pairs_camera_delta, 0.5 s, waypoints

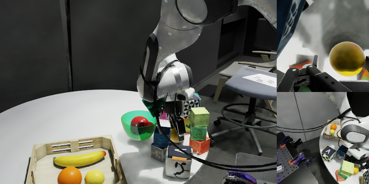R 155 170 1076, 21 90 38, -22 -34 92, 82. Camera 570, 0 -94 -35

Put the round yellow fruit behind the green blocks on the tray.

position x=-1 y=+9 z=+13 rotation rx=+0.2 ry=-0.7 rz=+0.0 grip=-1
